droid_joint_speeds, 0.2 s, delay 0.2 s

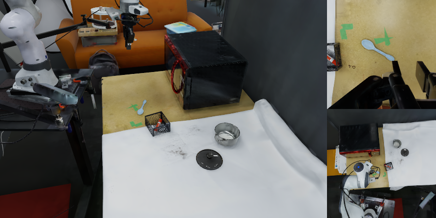R joints 3 -3 7 -134 -2 125 -12, 459 72 372, -11 -6 -99, -38 92 -2, 26. Camera 670 -1122 899, -2 79 -62, 100 2 0

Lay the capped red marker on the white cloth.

[-0.27, 0.61, -0.09, 0.29, -0.06, 0.46, -1.04, 0.69]
